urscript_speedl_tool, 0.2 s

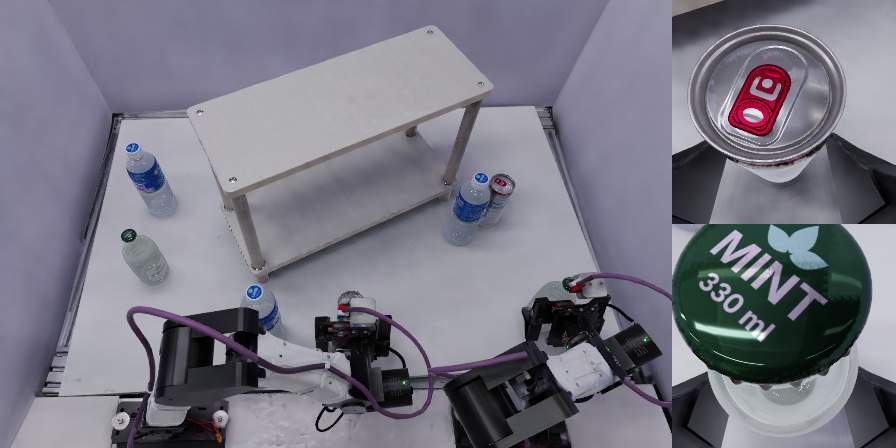R 416 892 363, -8 42 90, 100 1 9, 77. L 31 889 337, -2 30 95, 100 0 3, 77. Camera 942, 0 85 53, 100 0 0

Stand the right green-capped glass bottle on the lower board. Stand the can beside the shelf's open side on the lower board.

speedl(in_tool([0.000, -0.005, 0.000, 0.04, 0.00, -0.02]), a=5) # right
rq_move(154) # right
speedl(in_tool([-0.002, 0.000, 0.001, 0.01, 0.00, 0.01]), a=5) # left
rq_move(157) # left
